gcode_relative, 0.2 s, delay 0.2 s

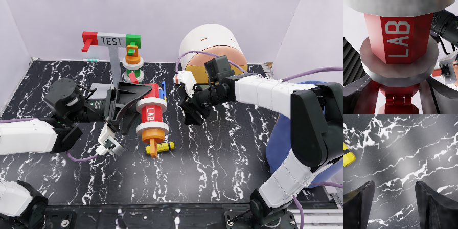R 322 -115 106, 34 62 -71, 92 -36 12, 49. L 199 15 293, -8 -99 13, 33 -15 -93, 46. Camera -254 -10 708, 69 -6 -72, -2 -100 6

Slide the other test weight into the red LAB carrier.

T1 G91 G1 X-15.6 Y12.3 Z-13.6 A2.2 B2.3 C9.5 S50.0
T2 G91 G1 X0.0 Y0.0 Z0.0 A0.0 B0.0 C0.0 S0.0
